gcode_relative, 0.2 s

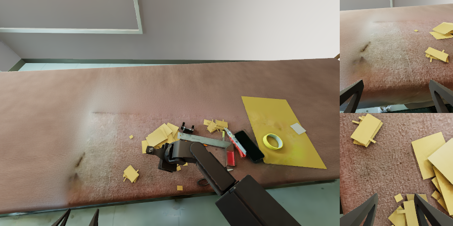R 560 9 58, 3 43 -90, 99 -16 -4, 55. L 376 291 76, 94 -1 -35, -2 -100 -3, 99. Camera 426 -17 658, 55 -2 -84, -1 -100 1

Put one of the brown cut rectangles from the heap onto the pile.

T1 G91 G1 X2.4 Y-10.9 Z-3.6 A0.1 B0.2 C2.0 S56.5
